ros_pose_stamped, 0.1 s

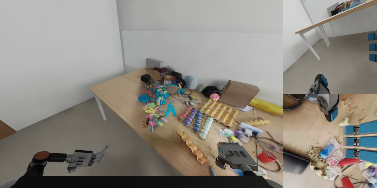R 337 -519 41, -25 -21 -95, -66 75 0, 30, tips -99 -66 136, -96 -107 133, -72 -125 130, -45 -140 127. L 457 433 -93, 88 28 -38, 28 -96 -5, 144, tips -104 36 147, -157 205 127, -127 221 126, -94 234 127. Base. Camera 123 1 729, 81 0 -58, 0 -100 0
right_pose: {position: {x: 0.3366, y: -0.5187, z: 0.0411}, orientation: {x: 0.346, y: -0.924, z: 0.056, w: 0.155}}
right_gripper: {position: 0.0304}
right_thumb: {thumb_x: -0.0986, thumb_y: -0.0657, thumb_z: 0.1357}
right_index: {index_x: -0.0961, index_y: -0.1068, index_z: 0.1329}
right_middle: {middle_x: -0.0717, middle_y: -0.1249, middle_z: 0.1303}
right_ring: {ring_x: -0.0454, ring_y: -0.1403, ring_z: 0.1269}
left_pose: {position: {x: 0.4568, y: 0.4327, z: -0.0927}, orientation: {x: -0.823, y: -0.102, z: -0.550, w: 0.100}}
left_gripper: {position: 0.1444}
left_thumb: {thumb_x: -0.1042, thumb_y: 0.0356, thumb_z: 0.1471}
left_index: {index_x: -0.1569, index_y: 0.2046, index_z: 0.1270}
left_middle: {middle_x: -0.1266, middle_y: 0.2211, middle_z: 0.1263}
left_ring: {ring_x: -0.0945, ring_y: 0.2345, ring_z: 0.1268}
base: {forward: 0.0000, left: 0.0000, turn_left: 0.000}

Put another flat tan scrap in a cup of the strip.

right_pose: {position: {x: 0.3454, y: -0.5158, z: 0.0448}, orientation: {x: 0.345, y: -0.927, z: 0.045, w: 0.139}}
right_gripper: {position: 0.0323}
right_thumb: {thumb_x: -0.0985, thumb_y: -0.0659, thumb_z: 0.1356}
right_index: {index_x: -0.0960, index_y: -0.1065, index_z: 0.1328}
right_middle: {middle_x: -0.0713, middle_y: -0.1242, middle_z: 0.1300}
right_ring: {ring_x: -0.0449, ring_y: -0.1394, ring_z: 0.1265}
left_pose: {position: {x: 0.4567, y: 0.4326, z: -0.0927}, orientation: {x: -0.823, y: -0.103, z: -0.550, w: 0.100}}
left_gripper: {position: 0.1445}
left_thumb: {thumb_x: -0.1045, thumb_y: 0.0356, thumb_z: 0.1471}
left_middle: {middle_x: -0.1266, middle_y: 0.2212, middle_z: 0.1262}
left_ring: {ring_x: -0.0945, ring_y: 0.2346, ring_z: 0.1268}
base: {forward: -0.0001, left: -0.0001, turn_left: 0.000}
